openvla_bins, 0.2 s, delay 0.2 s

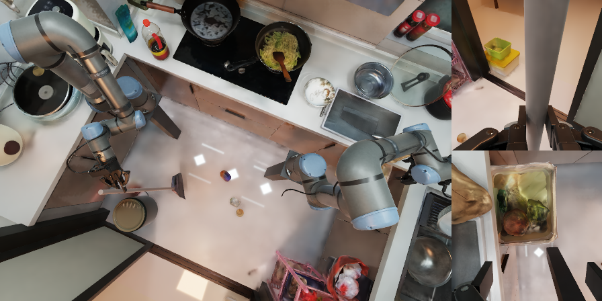R 853 95 1047, 1 15 99, -45 88 -13, 88. L -479 183 991, 20 89 42, -98 21 2, 21. Camera 2030, 0 -15 -99

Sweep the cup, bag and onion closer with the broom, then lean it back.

128 128 127 128 128 127 255 125 128 128 127 128 130 0
